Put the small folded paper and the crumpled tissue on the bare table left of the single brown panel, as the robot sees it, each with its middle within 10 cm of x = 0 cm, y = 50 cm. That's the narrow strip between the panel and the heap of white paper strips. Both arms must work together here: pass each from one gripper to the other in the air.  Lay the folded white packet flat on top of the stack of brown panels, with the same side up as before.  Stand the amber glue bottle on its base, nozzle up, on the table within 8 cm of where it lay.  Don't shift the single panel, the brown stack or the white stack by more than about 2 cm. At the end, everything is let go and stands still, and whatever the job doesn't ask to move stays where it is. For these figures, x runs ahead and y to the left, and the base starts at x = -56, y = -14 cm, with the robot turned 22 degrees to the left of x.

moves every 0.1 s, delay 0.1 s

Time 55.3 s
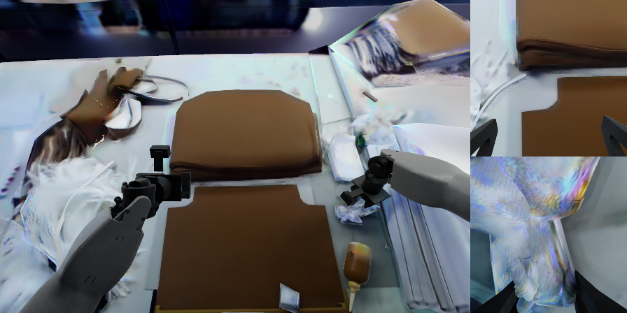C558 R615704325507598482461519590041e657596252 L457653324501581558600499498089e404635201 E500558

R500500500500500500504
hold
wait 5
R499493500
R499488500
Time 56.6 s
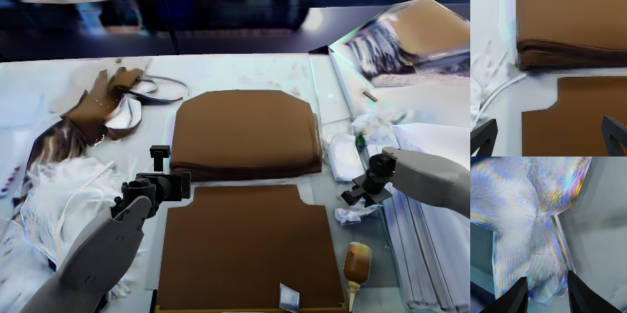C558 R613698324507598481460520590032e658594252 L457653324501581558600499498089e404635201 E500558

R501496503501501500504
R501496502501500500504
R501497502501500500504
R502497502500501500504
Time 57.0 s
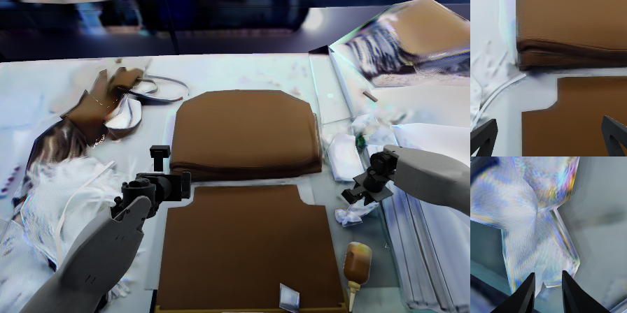C558 R613697324507598482461520590021e659594252 L457653324501581558600499498089e404635201 E500558

R501498502500500500504
R500498501500500500504
R499498501500500500504
R499498501500500500504
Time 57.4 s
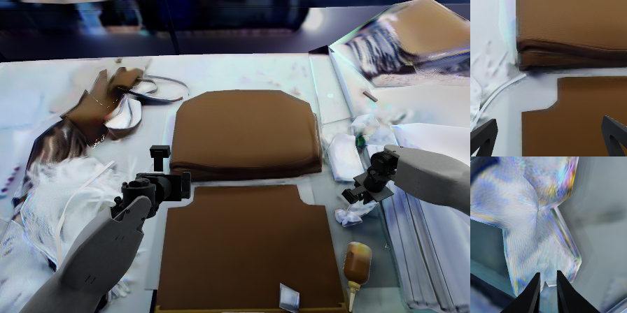C558 R613697324507598482461520590012e659593252 L457653324501581558600499498089e404635201 E500558

R500499501500500500504
R499499500500500500504
R499499500500500500504
R500499500500500500504
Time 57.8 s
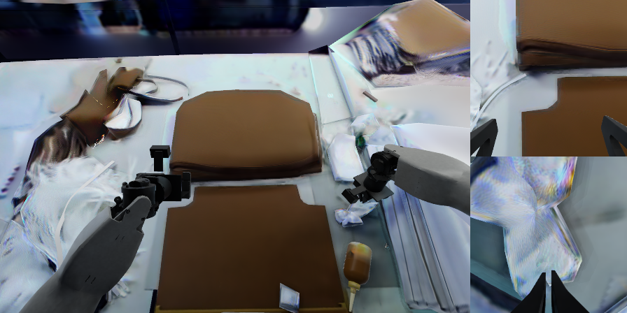C558 R613697324507598482461519590003e659593252 L457653324501581558600499498089e404635201 E500558

R500499500500500500504
R500499500500500500504
hold
hold
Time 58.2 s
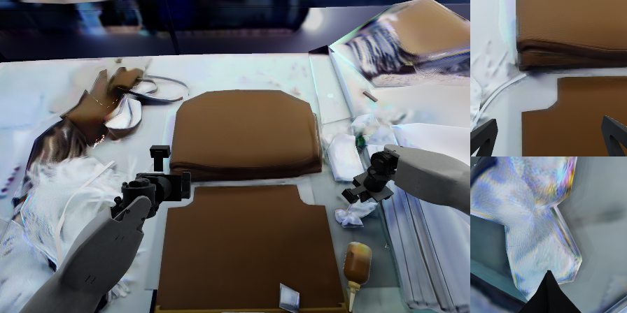C558 R613697324507598482461519590000e659593252 L457653324501581558600499498089e404635201 E500558

hold
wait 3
R500500500500500500540
R500500500500500500540
R500500500500500500540
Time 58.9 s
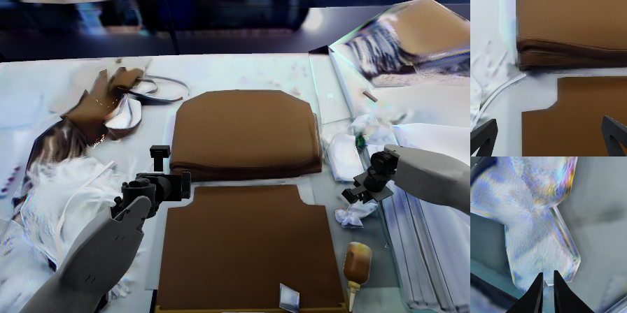C558 R613697324507598482461519590020e659593252 L457653324501581558600499498089e404635201 E500558

R500500499500500500540
R500499499502499498540
R501498499505499496528
R500495499509498493512
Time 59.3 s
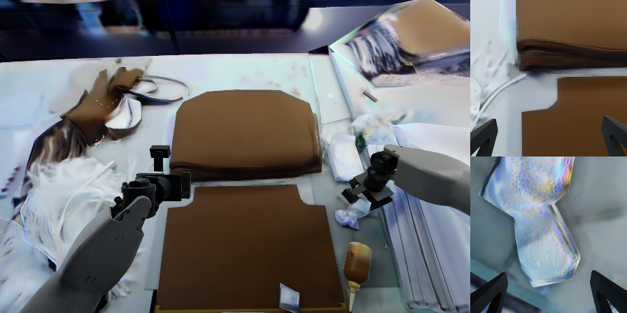C558 R613696325510598485461517591081e659593251 L457653324501581558600499498089e404635201 E500558

R502494496510497491500
R503493495512496490500
R502492497513496490500
R502492496512497490500
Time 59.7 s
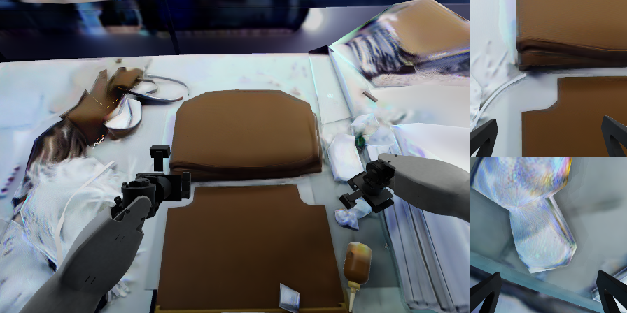C558 R614694325524597503459507591083e661591249 L457653324501581558600499498089e404635201 E500558

R502493496512497491500
R501495496509498493500
R501496496506498495500
R501499497503499497500
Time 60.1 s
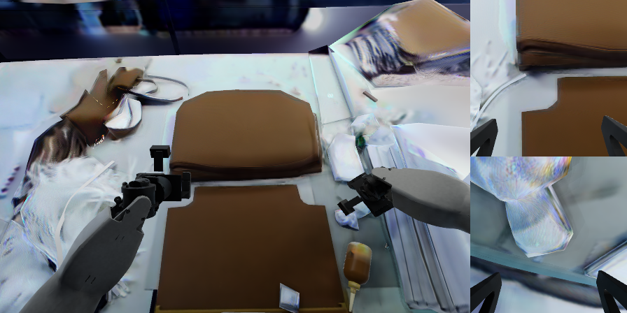C558 R614691325534593517456499590083e662590247 L457653324501581558600499498089e404635201 E500558

R501500498
R501500498
R501500498
R501500498
R501500498
R501500498
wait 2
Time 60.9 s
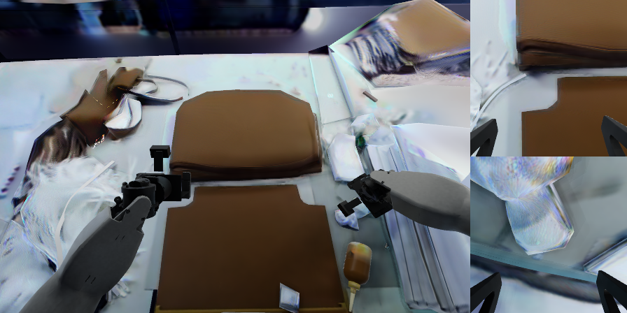C558 R615691325535592518456499590083e663590247 L457653324501581558600499498089e404635201 E500558

hold
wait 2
R498501499500499500500
R496503497500497501500
R495504497499497501500
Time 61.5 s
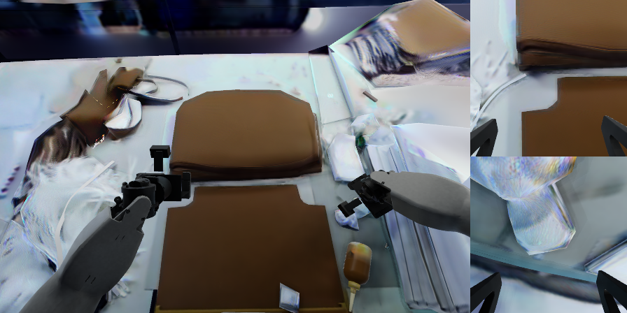C558 R615692324535592518455499589084e663591246 L457653324501581558600499498089e404635201 E500558

R495505496499497500500
R495505498
R495504499500498501500
R495506499
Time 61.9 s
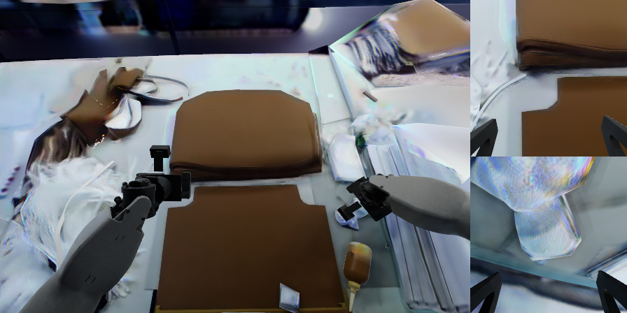C558 R614694323535592518453500588084e663591246 L457653324501581558600499498089e404635201 E500558

R496506500
R496506500
R496506500
R497507501
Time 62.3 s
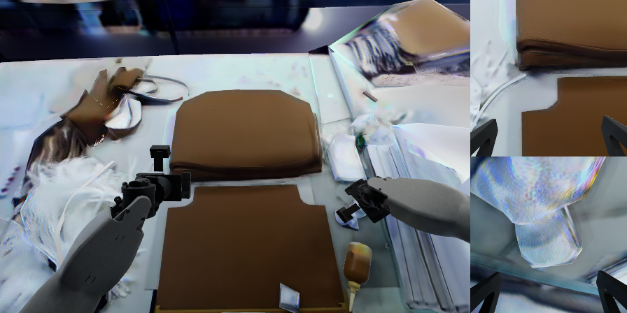C558 R613696322534592518452500588084e662592246 L457653324501581558600499498089e404635201 E500558

R497506501
R497507501
R497507501
R497506501
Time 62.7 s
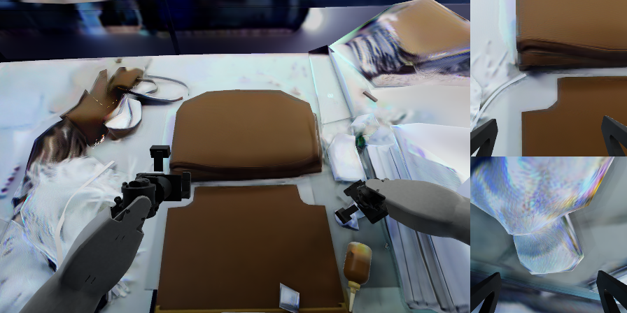C558 R613698323534592519452500588084e661593246 L457653324501581558600499498089e404635201 E500558

R497506500
R497507501
R497506501
R496506501
